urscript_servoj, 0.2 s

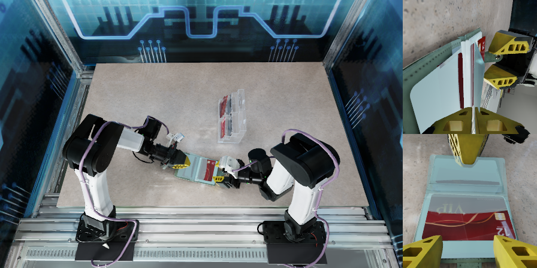R joints 31 106 10 64 -36 -28, 208 -58 23, 27 87 -41, 96 -24 12, 41. L joints -21 111 44 -5 66 -21, 232 52 36, -22 -89 -39, -7 -39 92, 3. Camera -169 -12 933, 51 1 -86, 1 -100 -1
servoj([0.5482, 1.8424, 0.1789, 1.1212, -0.6328, -0.4837]) # right
rq_move(141) # right
servoj([-0.3633, 1.9348, 0.7694, -0.0948, 1.1541, -0.3602]) # left
rq_move(247) # left

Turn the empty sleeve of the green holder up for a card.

servoj([0.5453, 1.8580, 0.1619, 1.0363, -0.5916, -0.5002]) # right
servoj([-0.3582, 1.9627, 0.7809, -0.0970, 1.1710, -0.3420]) # left
rq_move(255) # left
